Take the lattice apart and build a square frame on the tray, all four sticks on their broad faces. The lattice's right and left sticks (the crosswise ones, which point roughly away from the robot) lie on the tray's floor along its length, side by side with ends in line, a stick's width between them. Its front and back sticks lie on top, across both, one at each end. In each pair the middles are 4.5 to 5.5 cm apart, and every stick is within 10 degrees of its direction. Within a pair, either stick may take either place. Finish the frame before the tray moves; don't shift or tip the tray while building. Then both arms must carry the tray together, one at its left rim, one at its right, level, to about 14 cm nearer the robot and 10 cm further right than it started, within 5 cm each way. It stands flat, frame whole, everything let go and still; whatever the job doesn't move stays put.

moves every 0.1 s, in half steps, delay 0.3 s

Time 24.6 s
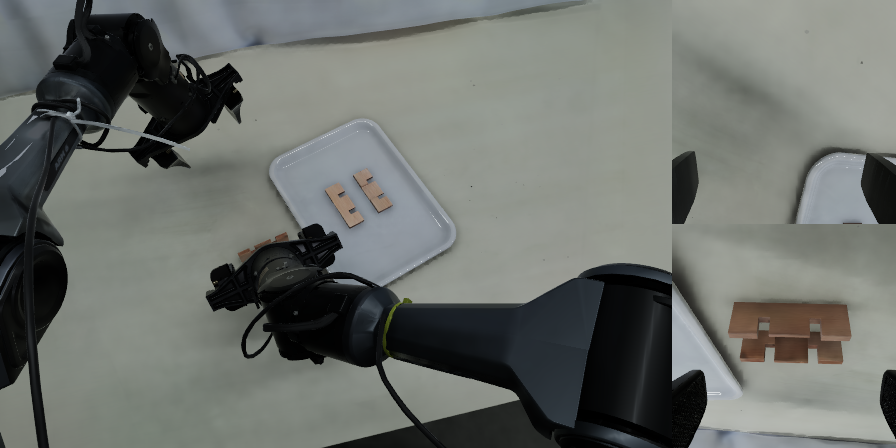C565 R478648309477580555410504456092 L456638350513597522572476565085

R499514504
R501504504
R502502502
R504504503
R504502503
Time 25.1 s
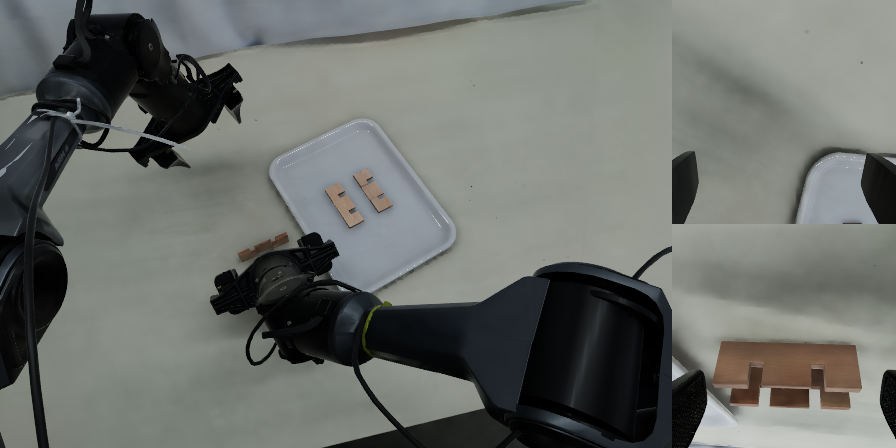C565 R477656310477580556410504457092 L456638350513597522572476565085

R504502503
R502504500
R502504498
R502502498
R502502498
hold
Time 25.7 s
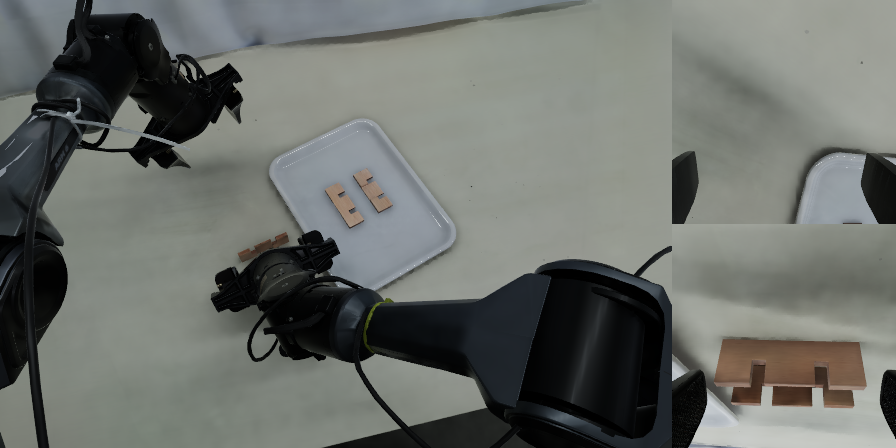C565 R477656311476580556410503457092 L456638350513597522572476565085

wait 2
R500500500500502500472
R500500500500502500472
R500500500500500500486
R500500500500500502491
R498500498500500502491
R500500500500500500491
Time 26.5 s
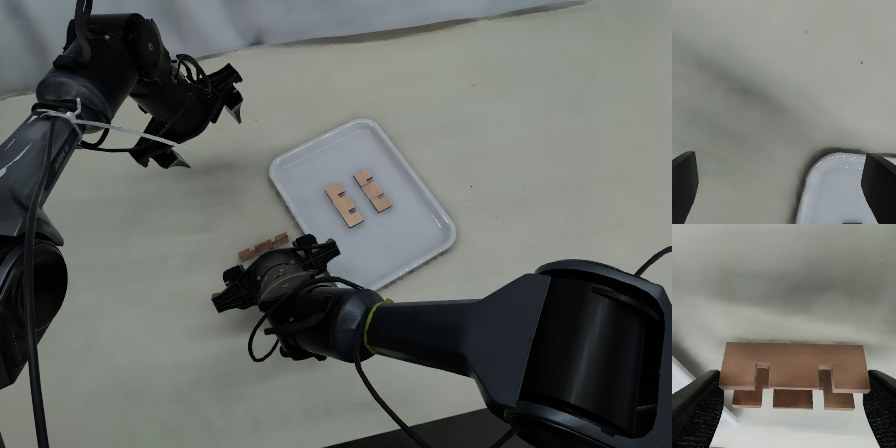C565 R477656311476580556410503457073 L456638350513597522572476565085

R502488500
R500476500
R500452500500500502490
R498430500
R511420512489524525490
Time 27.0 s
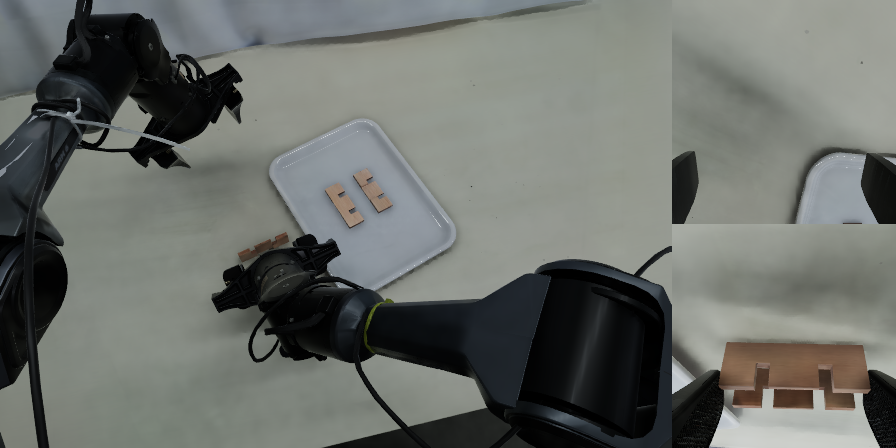C565 R477656311476580555410503457073 L456638350513597522572476565085

R521422521476544545490
R530440528463564564490
R534460529454574570490
R533476527452578572490
R533482527450580572490
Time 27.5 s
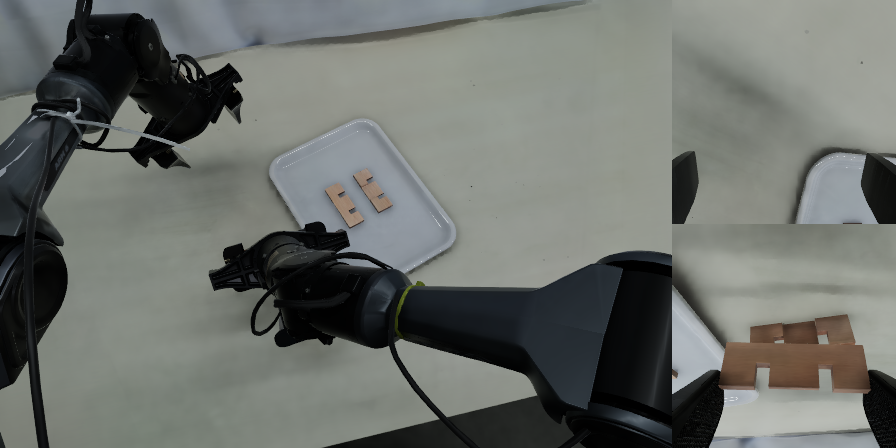C565 R480645313473581552405488471073 L456638350513597522572476565085

R532486529452582572490
R532486531452584572490
R532488533454586572490
R532490535454588572490
R531492537456588573490
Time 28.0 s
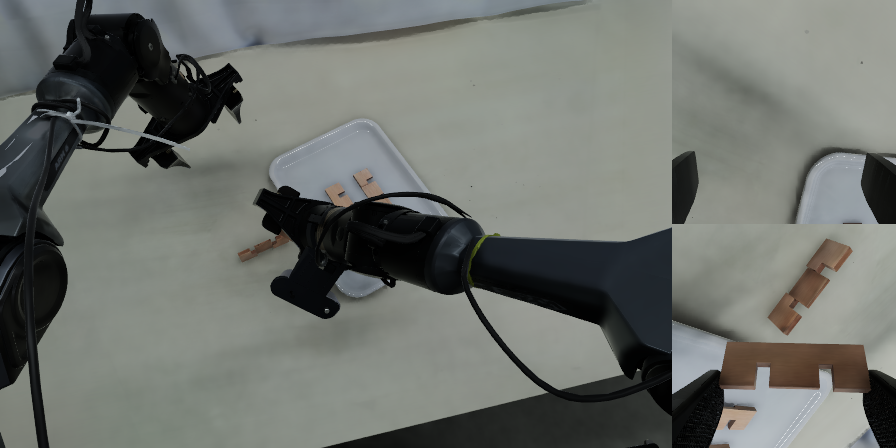C565 R488643319463582544423446534073 L456638350513597522572476565085

R531492539458590571490
R533494541462590572490
R534498543464592570490
R538504548466592570490
R542512548466594568490
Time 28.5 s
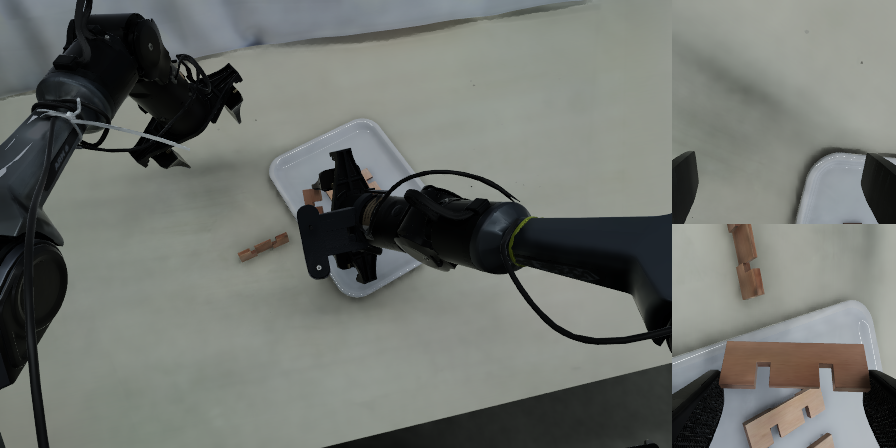C565 R497645325454577545489445583073 L456638350513597522572476565085

R544524550469594566490
R543532552473594565490
R532534549481574552490
R522534543487556537490
R512520528495532522490
